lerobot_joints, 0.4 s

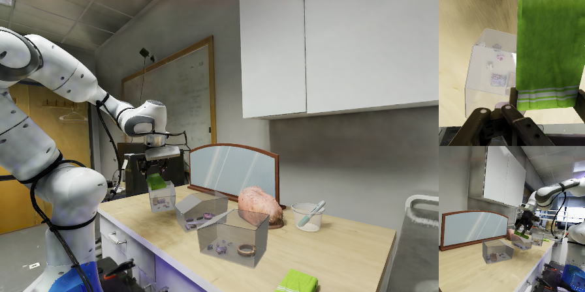R joints 12 -39 7 -158 33 131 -79, 356 187 186, 16 41 -90, -97 24 -6, 64. Camera -133 -703 352, 72 69 -4, 69 -72 -3
{"j1.pos": 11.6, "j2.pos": -39.1, "j3.pos": 6.6, "j4.pos": -157.8, "j5.pos": 32.7, "j6.pos": 131.2, "j7.pos": -79.3, "grip.pos": 72}

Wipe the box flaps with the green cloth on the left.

{"j1.pos": 1.2, "j2.pos": -50.5, "j3.pos": -2.4, "j4.pos": -160.1, "j5.pos": 10.1, "j6.pos": 115.5, "j7.pos": -93.0, "grip.pos": 28}
